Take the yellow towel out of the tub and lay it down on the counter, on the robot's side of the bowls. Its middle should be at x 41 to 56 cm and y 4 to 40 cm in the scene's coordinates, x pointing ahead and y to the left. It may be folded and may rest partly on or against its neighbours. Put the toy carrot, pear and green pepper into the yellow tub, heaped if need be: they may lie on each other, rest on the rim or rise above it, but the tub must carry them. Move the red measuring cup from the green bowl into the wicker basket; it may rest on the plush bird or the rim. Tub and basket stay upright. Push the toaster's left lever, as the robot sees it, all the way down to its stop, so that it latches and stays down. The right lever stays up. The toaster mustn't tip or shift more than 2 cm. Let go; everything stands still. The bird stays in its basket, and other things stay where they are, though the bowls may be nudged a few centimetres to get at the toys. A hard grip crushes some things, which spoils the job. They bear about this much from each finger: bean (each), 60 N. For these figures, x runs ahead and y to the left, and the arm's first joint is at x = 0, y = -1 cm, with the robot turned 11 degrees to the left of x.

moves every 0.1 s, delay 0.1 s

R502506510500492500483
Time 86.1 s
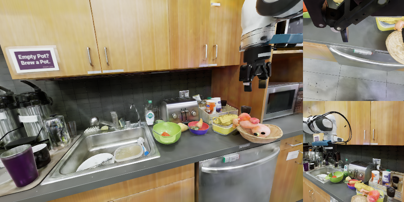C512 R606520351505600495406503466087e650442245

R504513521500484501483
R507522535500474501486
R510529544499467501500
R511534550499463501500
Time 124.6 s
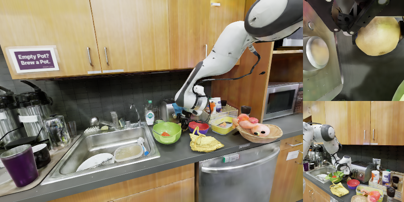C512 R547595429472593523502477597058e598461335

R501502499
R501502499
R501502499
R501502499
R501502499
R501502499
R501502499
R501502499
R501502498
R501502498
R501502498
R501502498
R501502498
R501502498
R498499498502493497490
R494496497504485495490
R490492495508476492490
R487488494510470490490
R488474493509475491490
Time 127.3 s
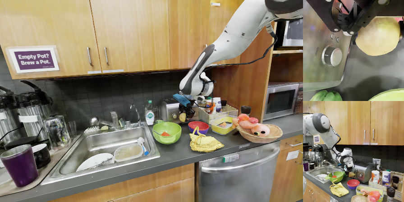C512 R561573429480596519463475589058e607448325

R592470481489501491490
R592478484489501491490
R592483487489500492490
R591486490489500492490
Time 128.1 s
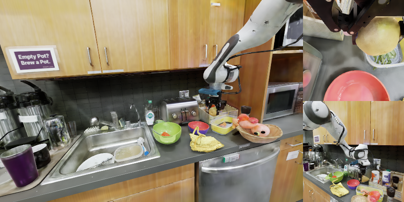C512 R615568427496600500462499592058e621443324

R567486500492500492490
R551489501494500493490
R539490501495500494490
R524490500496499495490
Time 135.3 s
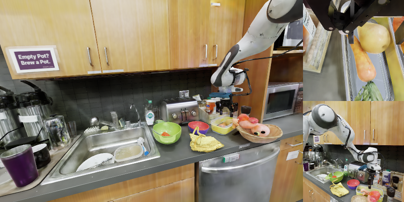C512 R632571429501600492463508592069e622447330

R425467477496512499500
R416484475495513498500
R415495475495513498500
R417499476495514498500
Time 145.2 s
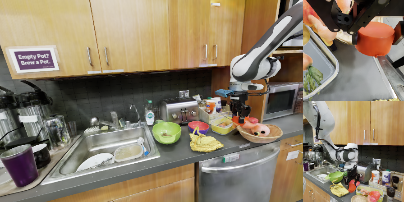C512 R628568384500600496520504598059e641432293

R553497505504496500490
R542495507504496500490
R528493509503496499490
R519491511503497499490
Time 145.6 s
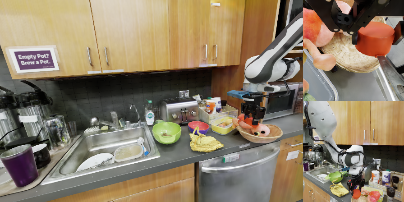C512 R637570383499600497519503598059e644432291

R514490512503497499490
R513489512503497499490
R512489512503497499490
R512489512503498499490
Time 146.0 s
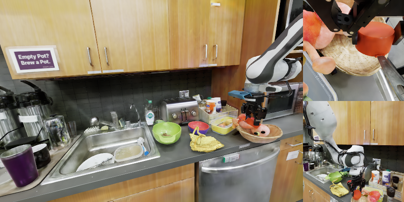C512 R638570383500600497518503598059e644432291

R511490511503498500490
R509492509
R506495506
R502498503
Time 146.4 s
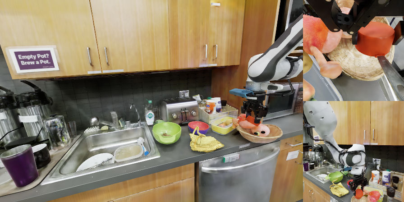C512 R640567386499600500516500599059e645432290

hold
hold
hold
hold
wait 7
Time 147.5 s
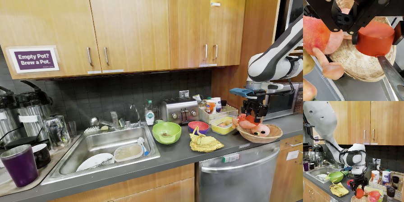C512 R640567386500600500516500599059e645432290

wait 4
R501509501
R501519501
R501531502
R501537503
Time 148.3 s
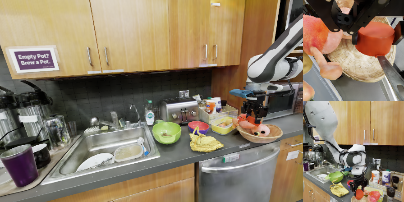C512 R640570385500600499516501599059e643432293

R502536503
R503533502
R503528501
R503523501
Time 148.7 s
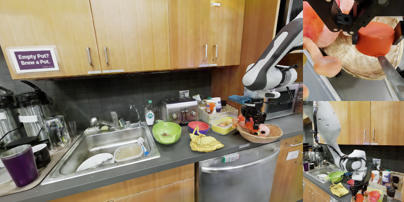C512 R640579386500600498516502599059e637433302

R503516501
R503513501
R503511501
R502511501
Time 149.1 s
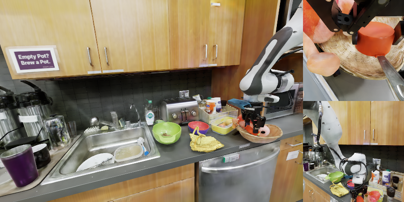C512 R641583386501600498516502599059e634435306

R502512501
R501512501
R501511501
R501508501502500500514
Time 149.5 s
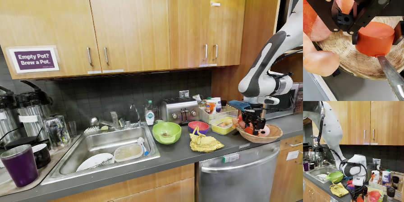C512 R641586386500600498516502599059e632435309

R502505501502500500511
R502503502502500500511
R501502503503500501506
R501501503
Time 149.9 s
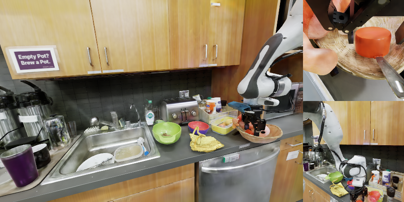C512 R641587386500600498516502599070e631436310

R501502501
R501502499
R501502498
R500501497
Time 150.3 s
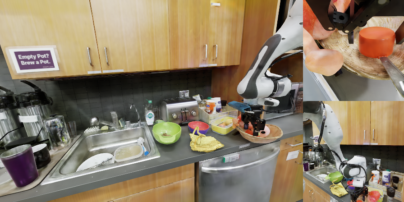C512 R641587387500600500516500599070e631436310

R500500498
hold
hold
hold
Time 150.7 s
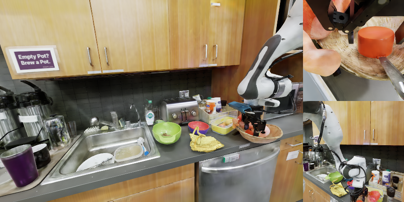C512 R641588386500600500516500599070e632435309

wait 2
R500486500
R500474500
R500453499
R499436497
R487426498499502501517
R477423499499501501517
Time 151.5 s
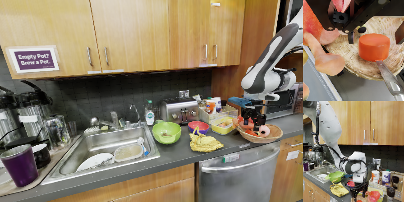C512 R640575387500600500513500599072e638433299

R453441501499498500515
R435462503499495499505
R423482505498494497500
R416496507497495496500
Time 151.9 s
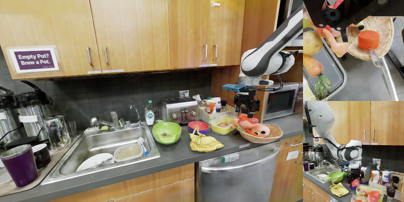C512 R623560388497600502506498600087e643432289

R414502509497495496500
R415504512496496496500
R415505515497496496500
R415505516497496496500
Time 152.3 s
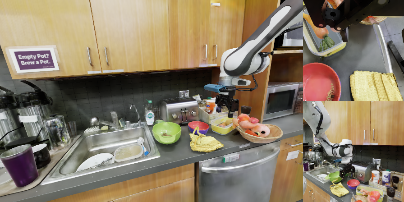C512 R596559390496600502498498600087e636432294

R414506517497496496500
R413506516497496496500
R412506516496496495500
R412507516497496495500
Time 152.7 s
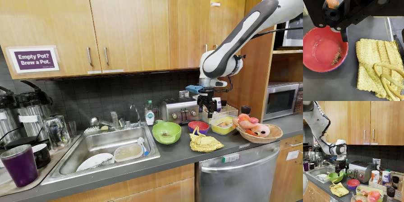C512 R566558393496600502488498599087e622435303

R411508517497495495500
R410510517497495496500
R411520516497495496500
R413529516497495496500
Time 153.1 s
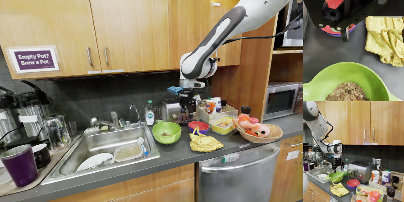C512 R543558396496600502480498598087e610440309

R425543514497496495500
R436553512498497495500
R456558509498499495500
R471559507498501496500
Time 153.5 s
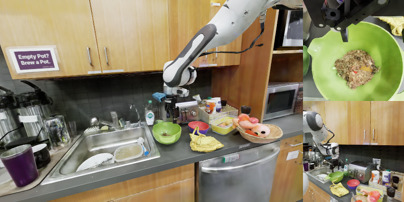C512 R524570398498600500473499596087e597449317

R484555504499502497500
R491551500500503498500
R496537490500502498500
R499525480
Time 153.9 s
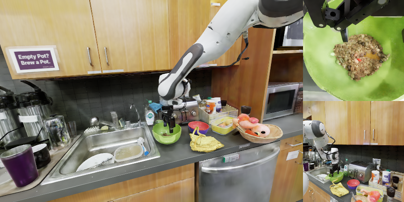C512 R521585398499600499473500596087e590456322

R502514471
R506508465500503499500
R508504463500503499500
R510501463500503499500
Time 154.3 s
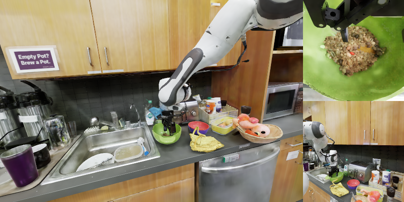C512 R521588392499600500472500596087e589456321

R510499471499503498500
R508500478499503498500
R506500485500504498500
R505502488500504498500
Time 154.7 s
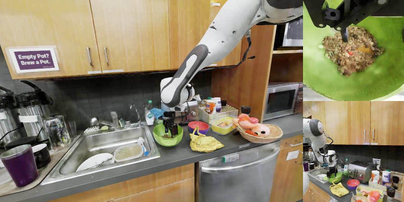C512 R523587388499600499472500596087e591453318

R504502489500503498500
R504503489500503498500
R503502491
R503501495
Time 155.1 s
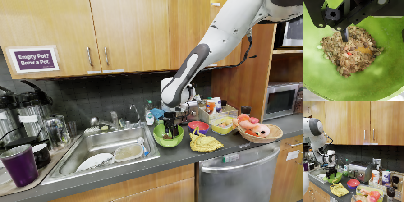C512 R523587385499600499475501597087e591453318

R503500499
R502500502
R502500503
R501500503
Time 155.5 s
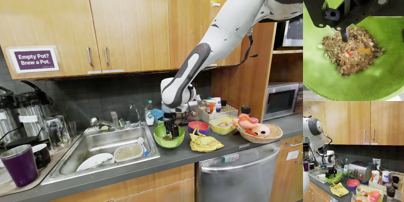C512 R524587385500600499476501597087e591452317

R500500502
R499499502
R499499502
hold
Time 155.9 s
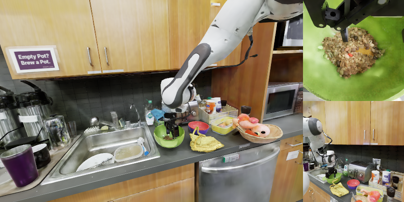C512 R524586386500600500475500597087e591452317

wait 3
R498490505
R497480510
R494468522
R493461531500501499500
R490467550501502499500
R487477565502502498500
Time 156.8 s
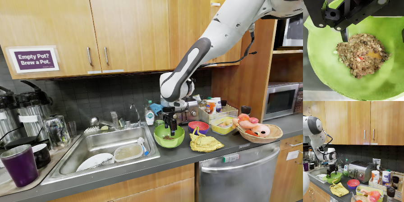C512 R521575396499600503477497597087e592452318

R484491577503503498500
R481503584504503497500
R477514585504502497500
R475519583504502497500
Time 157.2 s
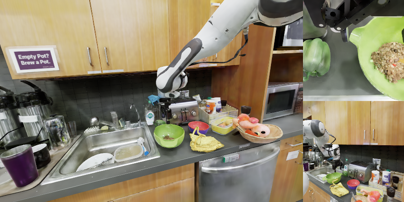C512 R519570415499600509481491598087e589459324

R475522574503502497500
R477521566502501497500
R480519551
R483517540500500498500
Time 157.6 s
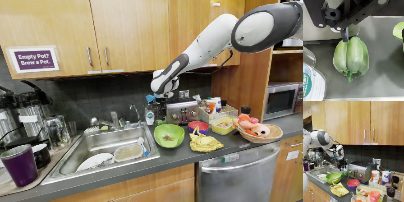C512 R514573434501599513483487598087e583473333

R487515525
R490512514
R494511506
R496509502
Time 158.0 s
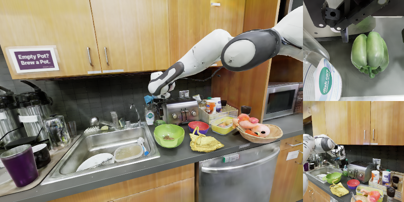C512 R511574441502599515483485598087e581482337

R498509500
R499509499
R499508500
R498506500
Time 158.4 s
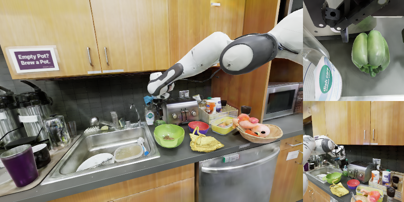C512 R511576441503599514483487598087e581484338

R497503499
R497500498
R497499498
R498498497
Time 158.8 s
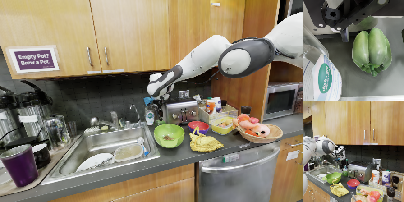C512 R511577441503599514483487598087e580486339

R499499498
R500500498
hold
hold
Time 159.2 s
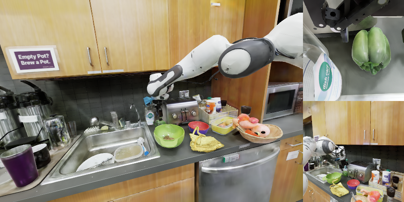C512 R510577441502599513483488598087e580486339

hold
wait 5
R503507498
R504515498
R503520499
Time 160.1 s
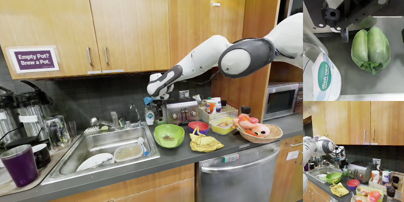C512 R511578440503599512483489598087e580487339

R501522502
R499523505
R498523507503500502500
R497523508503500502500
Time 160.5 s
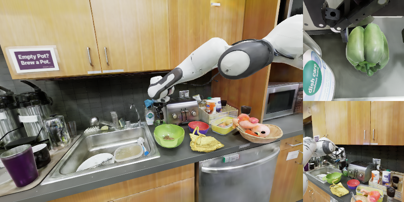C512 R512584440503599511483489598087e580488340

R497522507502500502500
R497517507
R497514507
R496512508503500502500
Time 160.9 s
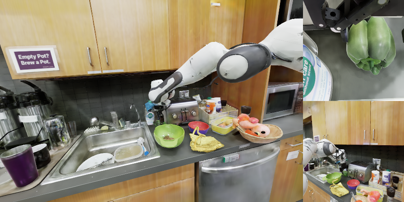C512 R513589440503599511483490598087e580490340

R495512508503500502500
R495512508
R495512507
R495512508
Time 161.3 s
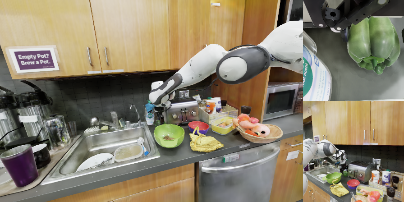C512 R513591440503599511483489598087e580491341

R495509508
R495507508
R494505508
R494503508
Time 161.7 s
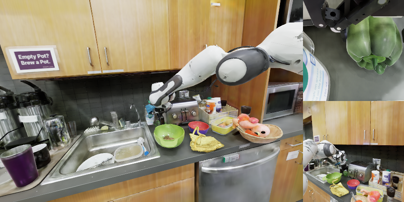C512 R513593440503599511484489598087e580492341

R494503508502500501460
R494503508502500501460
R495503507502500501460
R496504505502500501460
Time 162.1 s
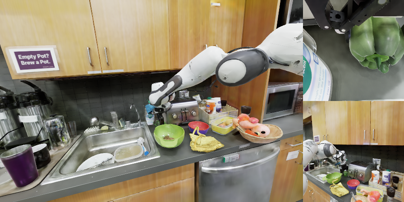C512 R512592442502599513483488598077e580493341

R498504503501500500460
R499504501500500500460
R500504500
R501504499
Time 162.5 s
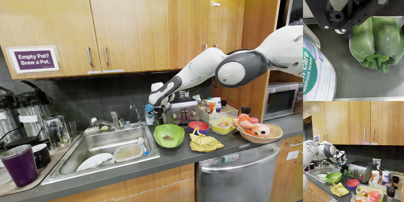C512 R511592442501599513483487598077e580494341

R502504498
R502504498
R502503498
R502503498
R502503498
R502503498
R502503498
R502503498
R502503498
R502503498
R502503498
R502503498
R502503498
R502503498
R502503498
R502491496
R501479495
R501463491504500502490
R500447487507500504490
R502435479511500505490
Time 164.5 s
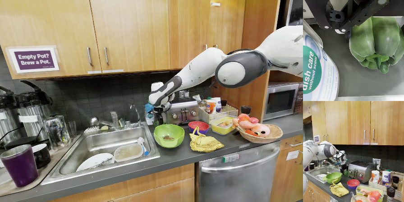C512 R509589444498599517483483597077e580490340

R508430469513500505490
R516429460510501503490
R522432453505502500490
R534441443500503499490
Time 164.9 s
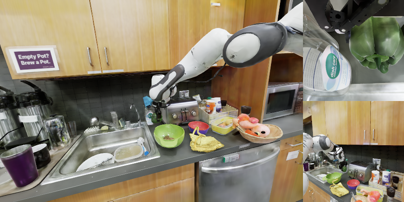C512 R506573439492596527483472594077e581474332

R542449437498505499490
R558464429496507499490
R570475422495509499490
R586484432494510499490
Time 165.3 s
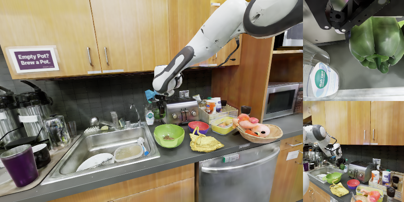C512 R515563426494597524487475596077e588458323

R596488443494510499490
R603491461494510500490
R605492475494510500490
R603493483494509501490
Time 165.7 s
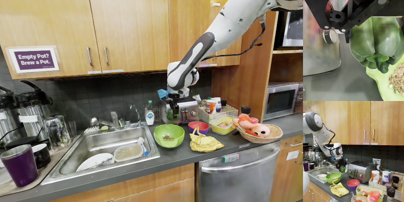C512 R546564417499599517499483599077e601446317

R600493488494508501490
R597494489494507502490
R593494489494507503490
R591495489493507503490
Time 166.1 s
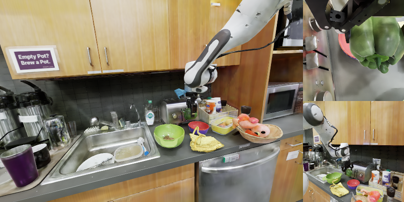C512 R572565419502599512507488599077e610442316

R589495489493507503490
R586495488492507503490
R584494488492506503490
R573493488493505503490
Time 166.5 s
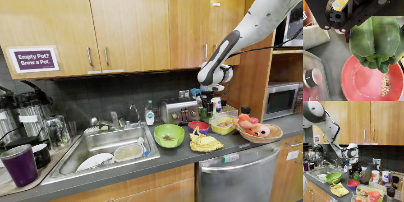C512 R600567422502600506516494599077e617441318

R563493488494505503490
R545493487495503503490
R532493487496502503490
R516492487497501503490
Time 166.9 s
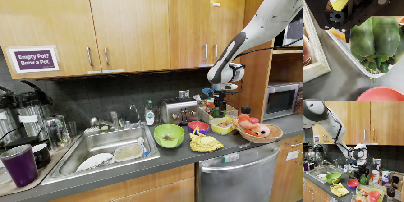C512 R619568422502600502522498598077e621441319

R505492488497500503490
R500491488498499502490
R498491489498499502490
R498491489
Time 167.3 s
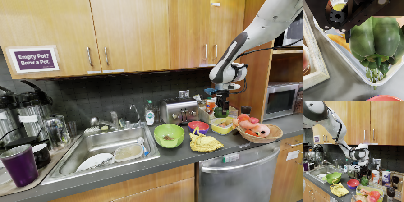C512 R620568422502600501522499598077e622441319

R498491489
R498491491
R499492492
R499494494
